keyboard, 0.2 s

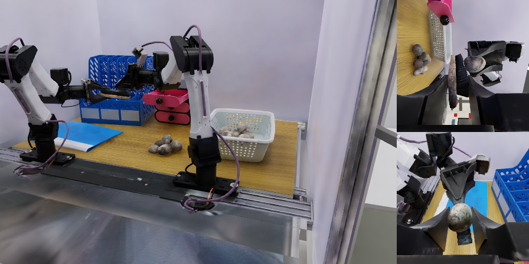R -312 249 1171, -98 -3 21, 21 5 98, 36. L -371 288 1179, 95 2 31, 2 -100 1, 33. Camera 493, 0 36 93, 100 0 0

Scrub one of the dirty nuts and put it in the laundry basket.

R> a13 r2 w2 i1 q1 j1 x36 L> x33
